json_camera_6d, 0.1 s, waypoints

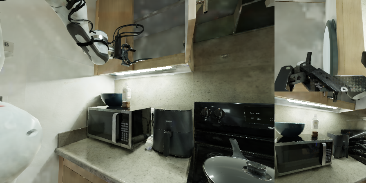R -13 -251 807, 88 4 47, 0 100 -8, 88. Camera 374, 1 -100 5
{"arm": {"position": [-0.013, -0.251, 0.807], "rotation": [0.471, -0.073, -0.879, 0.002, 0.997, -0.082], "gripper": 0.088}}

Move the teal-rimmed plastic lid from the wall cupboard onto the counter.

{"arm": {"position": [0.009, -0.249, 0.826], "rotation": [0.464, -0.041, -0.885, -0.009, 0.999, -0.051], "gripper": 0.088}}
